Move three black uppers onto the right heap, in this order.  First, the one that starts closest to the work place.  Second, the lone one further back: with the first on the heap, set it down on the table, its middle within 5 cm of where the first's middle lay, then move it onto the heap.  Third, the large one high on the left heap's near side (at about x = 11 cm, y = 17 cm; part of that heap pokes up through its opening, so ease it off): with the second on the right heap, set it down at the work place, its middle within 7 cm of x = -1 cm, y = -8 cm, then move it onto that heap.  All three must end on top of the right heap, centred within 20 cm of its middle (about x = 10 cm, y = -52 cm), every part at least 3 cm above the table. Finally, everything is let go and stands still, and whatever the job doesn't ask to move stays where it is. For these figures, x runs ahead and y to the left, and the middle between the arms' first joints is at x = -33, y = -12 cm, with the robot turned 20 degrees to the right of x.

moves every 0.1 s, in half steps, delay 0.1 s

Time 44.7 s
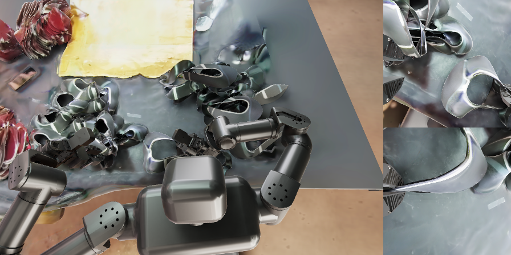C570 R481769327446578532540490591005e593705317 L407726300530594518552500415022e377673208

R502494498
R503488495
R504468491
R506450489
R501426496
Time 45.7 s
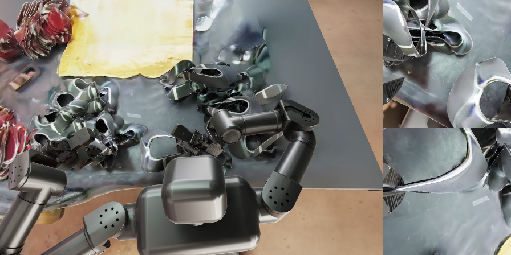C570 R482750325447578532540490591005e593696319 L407726300530594518552500415022e377673208

hold
hold
R515490503500504502496
R528480507500508502496
R557458514499516504496
R579442520499520504496
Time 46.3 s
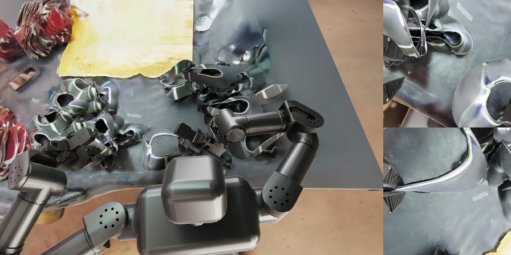C570 R486747326447578533543491590005e598694316 L407726300530594518552500415022e377673208

R597432531503526506496
R601432532503528506496
R608436533501528504496
R608438535501528504496
R613448538500530502496e565472401
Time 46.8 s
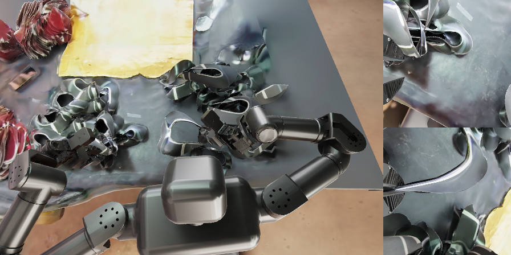C570 R512732332453577543563495577005e619684299 L407726300530594518552500415022e377673208

R615454540500532500496e553478403
R617468541498534498496
R620474545496534499496
R621488549495534497496
R620498553495536495496
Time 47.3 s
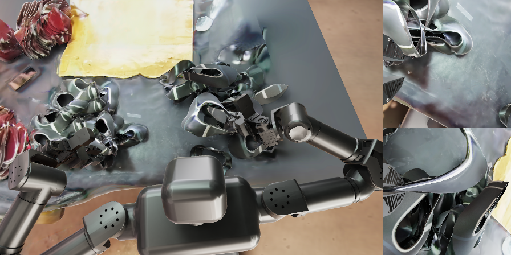C570 R541724342468579552582496557005e631678277 L407726300530594518552500415022e377673208

R615516550493534493496
R611526549491534494496
R604534544493532493496
R595536541493530493496
R581544534493524495496
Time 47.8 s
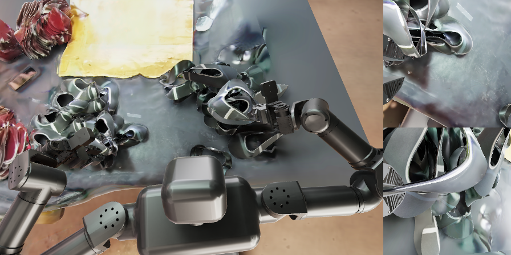C570 R569728355488583554595493531005e633677269 L407726300530594518552500415022e377673208

R571548532495522495496
R548556520495516497496
R526560511496508499496
R510548500
R504532497
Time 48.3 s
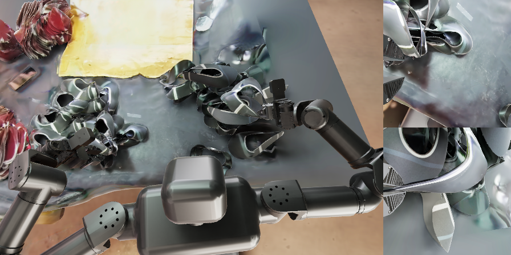C570 R582742360498586552598491518005e633678269 L407726300530594518552500415022e377673208

R500516500
R500512500
R498506500
hold
hold
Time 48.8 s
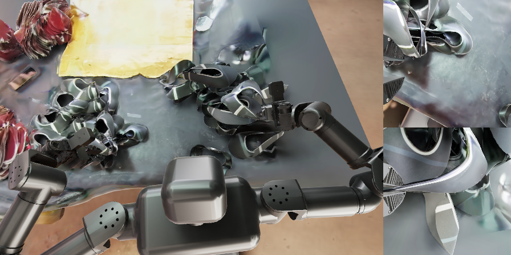C570 R582744360498586552598491518005e633678268 L407726300530594518552500415022e377673208

hold
hold
R500500500502500500523
R500500500502500500523
R500500498500500500519
R500500500500500500507
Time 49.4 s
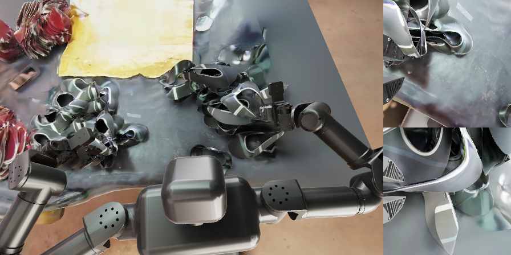C570 R582744360498585552598491518022e633678268 L407726300530594518552500415022e377673208

hold
hold
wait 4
R501492496
R501486492
R501468484
